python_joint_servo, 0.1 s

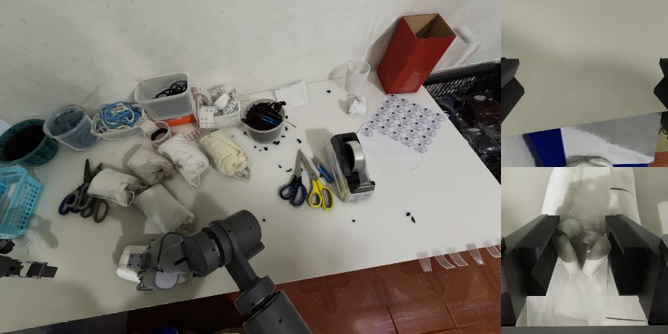R joints -32 108 47 -39 60 70 -58, 442 167 75, -2 64 -77, 100 5 1, 30. L joints -129 -63 124 -112 -52 125 -52, 404 427 96, -2 1 -100, 4 -100 -1, 78. Camera 415 -149 651, 47 12 -87, 9 -99 -9
right.servo_j([-0.553, 1.887, 0.818, -0.673, 1.048, 1.217, -1.007])
right.gripper.move(0.030)
left.servo_j([-2.247, -1.094, 2.170, -1.953, -0.911, 2.175, -0.916])
left.gripper.move(0.078)

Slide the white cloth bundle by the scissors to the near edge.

right.servo_j([-0.546, 1.921, 0.828, -0.623, 1.037, 1.182, -1.014])
right.gripper.move(0.000)
left.servo_j([-2.259, -1.088, 2.167, -1.970, -0.917, 2.178, -0.915])
